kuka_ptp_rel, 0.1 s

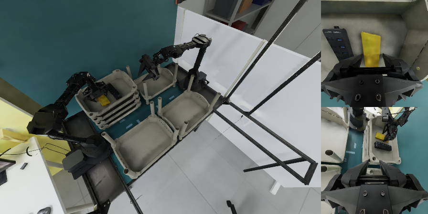R joints -3 -6 0 -19 52 -11, 75 0 344, 30 69 -66, 89 5 46, 36. L joints 50 -11 20 -1 80 136, 229 266 196, 0 -3 -100, -6 100 -3, 73. Camera -451 275 867, 43 -36 -83, -63 -77 0

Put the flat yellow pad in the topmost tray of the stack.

R: GRIP(36.5)
L: PTP_REL {A1 0.41, A2 -0.44, A3 -3.55, A4 -0.01, A5 4.01, A6 0.30}
L: GRIP(73.6)
